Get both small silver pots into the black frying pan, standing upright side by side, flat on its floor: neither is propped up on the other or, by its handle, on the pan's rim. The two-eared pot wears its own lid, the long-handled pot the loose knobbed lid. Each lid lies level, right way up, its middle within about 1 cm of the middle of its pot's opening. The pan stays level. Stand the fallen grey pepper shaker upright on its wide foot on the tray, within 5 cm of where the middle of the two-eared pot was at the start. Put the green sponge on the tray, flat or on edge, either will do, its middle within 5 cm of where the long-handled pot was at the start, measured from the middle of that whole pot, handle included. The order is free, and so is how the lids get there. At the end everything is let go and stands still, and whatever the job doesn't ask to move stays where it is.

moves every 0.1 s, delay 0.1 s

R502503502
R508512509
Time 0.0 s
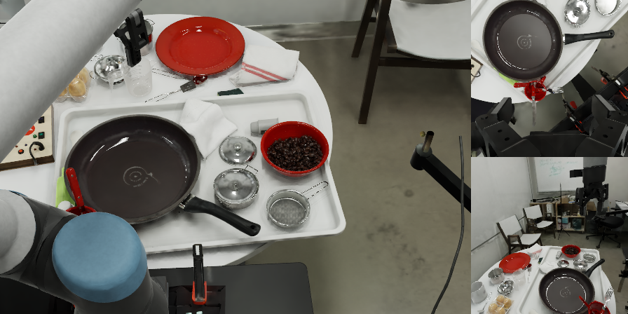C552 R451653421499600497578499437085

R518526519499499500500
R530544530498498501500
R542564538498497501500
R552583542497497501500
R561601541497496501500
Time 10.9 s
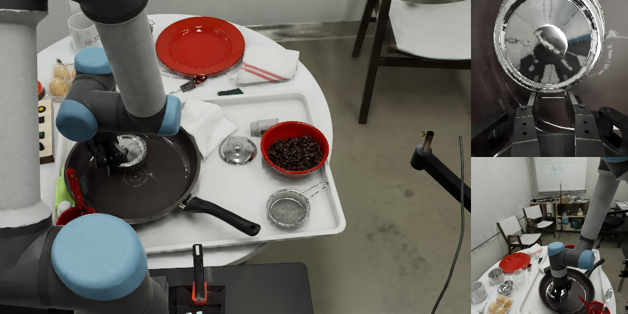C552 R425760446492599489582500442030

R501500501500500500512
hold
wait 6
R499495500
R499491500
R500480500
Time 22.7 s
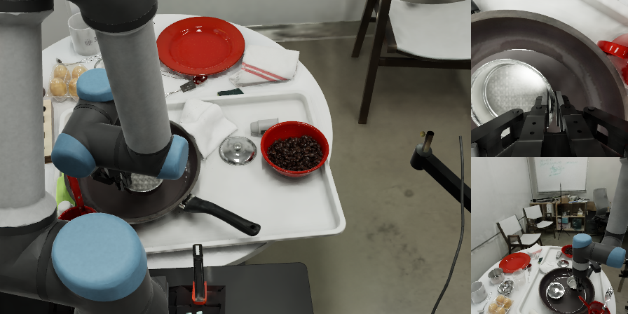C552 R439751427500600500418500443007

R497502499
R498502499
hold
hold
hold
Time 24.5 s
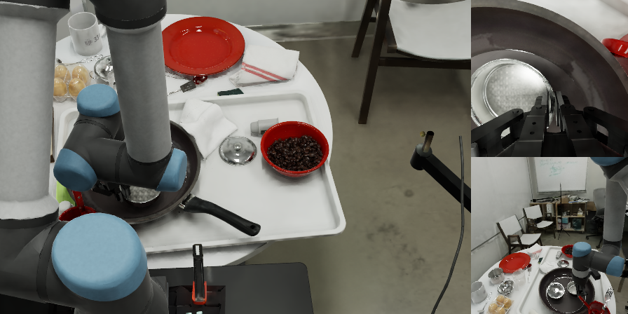C552 R437761427500600499418500443007

R501509501
R501506501500500500515
R501503501500500500515
R501502501500500500515
R501501501500500500515
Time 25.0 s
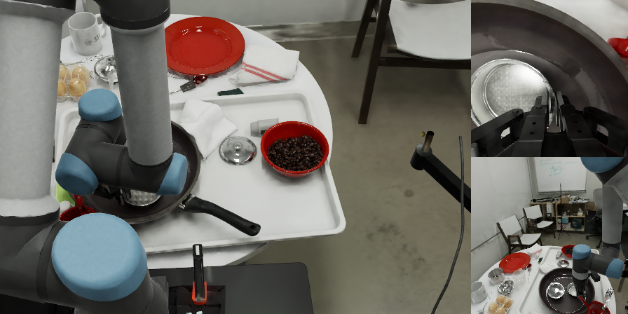C552 R437764427500600500418500443009

R501501501500500500510
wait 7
R500495500
R500491500
R500481500
R500471499
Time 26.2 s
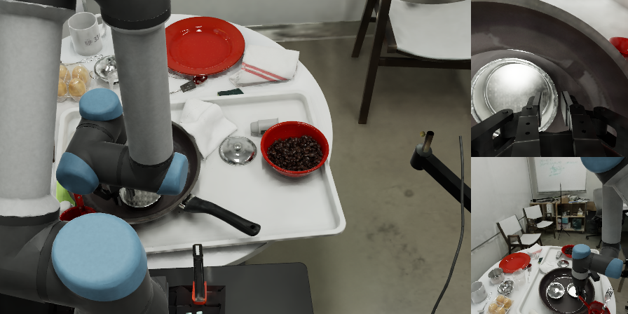C552 R438763427500600500418500443022

R508460504500505500512
R516451509500510500512
R527446517500514500512
R536444523500517500512
R537449524501517500500
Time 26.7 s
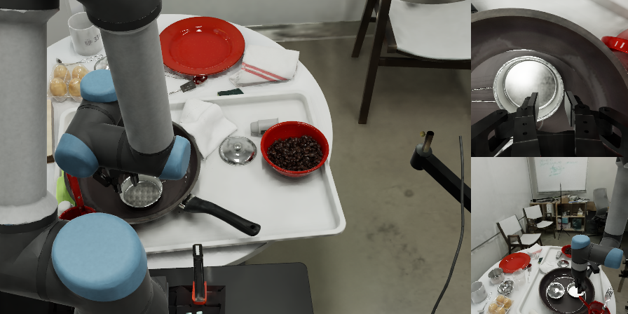C552 R442750430500600499413500450034

R536455523501517500500
R527468517501512500500
R518479511500508500500
R510488506500505500500
R505494503
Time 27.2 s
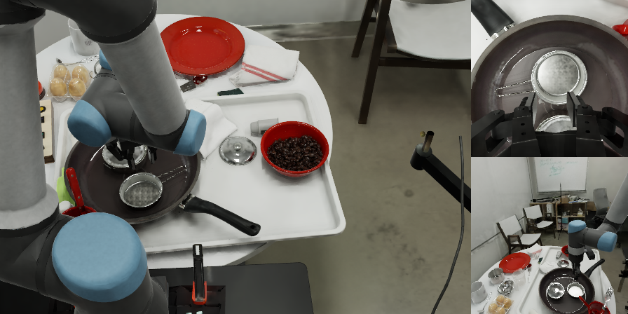C552 R450740435500600500408500461033

R502496502
R501498501
R500498501
hold
hold
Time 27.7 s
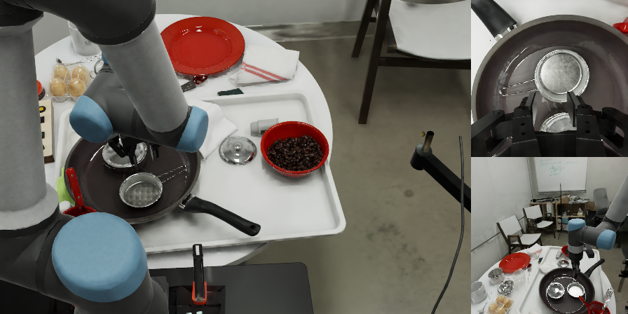C552 R451739436500600500407500463033

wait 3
R509504510
R534512534500503500500
R571525563500506500500
R611541586500510500500
R598537573500508500500
R617548573500510500500
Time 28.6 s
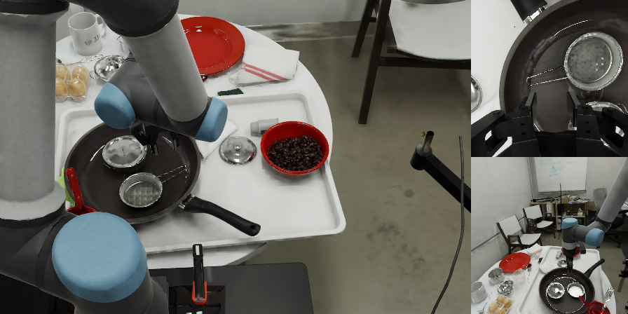C552 R469744452500600500405500468033

R588538550500507500500
R595544545499507501500
R582540534499506501500
R561531523499505501500
R540522513499503501500
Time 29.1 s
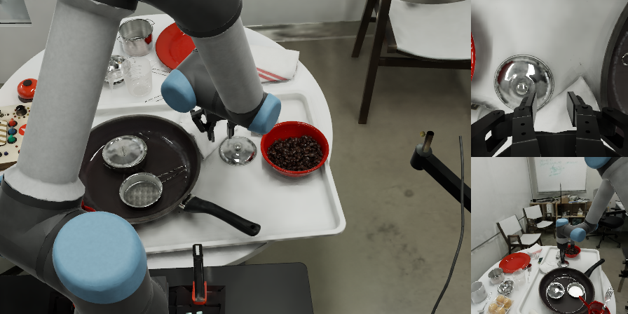C552 R496756467500600500403500476033

R522513506
R511508502
R505505500
R502504499
R500503499
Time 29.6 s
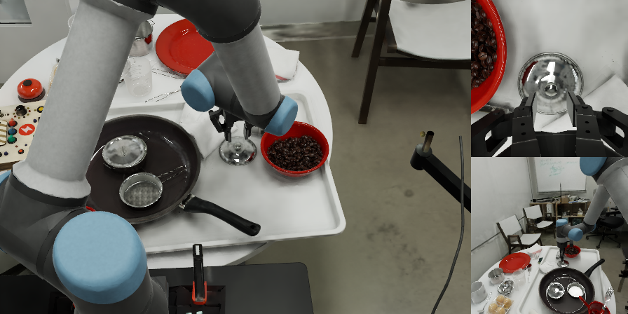C552 R501758469500600500403500477033

R500502499
hold
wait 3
R500503499
R500507497
R500510497
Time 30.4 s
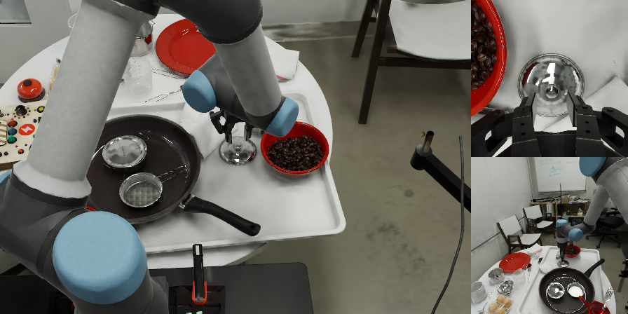C552 R502759469499600499403499477033

R500512497
R500513498
R500513499
R500511499
R500509500
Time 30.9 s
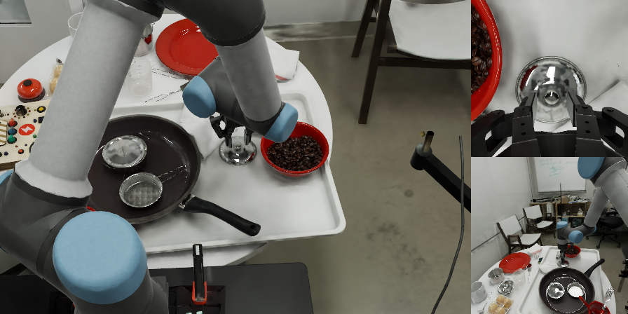C552 R502763468499600499403499477033

R500506500501500499466
R501503500501500499466
R501502500501500499466
hold
R500501500500500500476
